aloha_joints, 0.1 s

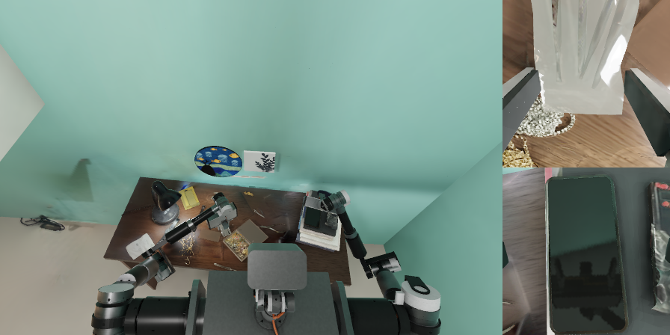R joints 135 -75 -115 -106 14 116 41, 524 -290 190, 49 -14 -86, -29 -96 0, 82. L joints -118 -85 146 -91 -26 102 93, 485 176 24, 1 -1 -100, -48 88 -1, 46. Camera -102 60 1281, 62 -2 -79, 0 -100 3
[-2.057, -1.487, 2.540, -1.594, -0.450, 1.787, 1.632, 0.56, 2.352, -1.309, -2.012, -1.842, 0.238, 2.025, 0.723, 1.00]

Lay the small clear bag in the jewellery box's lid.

[-2.065, -1.502, 2.511, -1.636, -0.448, 1.852, 1.623, 0.41, 2.352, -1.309, -2.012, -1.842, 0.238, 2.025, 0.723, 1.00]
